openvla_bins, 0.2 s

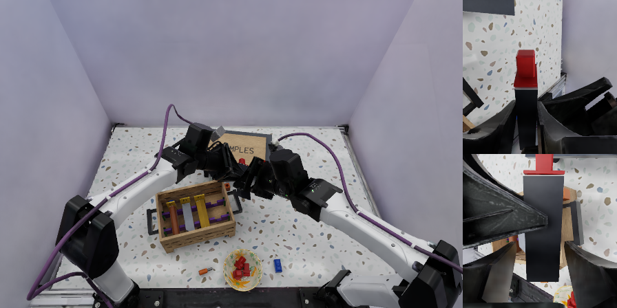R 39 94 755, -56 -14 82, 76 30 57, 58. L 29 66 775, 75 12 65, 64 -41 -65, 20. Camera 871, 2 -62 -78

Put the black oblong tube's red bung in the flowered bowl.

134 131 123 125 130 128 172 127 127 130 129 129 129 0
